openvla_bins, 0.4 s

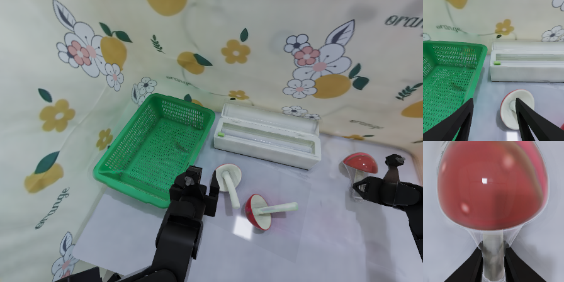R 466 146 590, -6 8 100, 96 28 3, 23. L -20 79 468, 22 -60 77, 97 20 -13, 51. Base. Camera 610, -1 -51 -86

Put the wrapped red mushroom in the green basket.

123 122 129 130 126 128 0 128 128 128 128 128 128 132 128 128 128
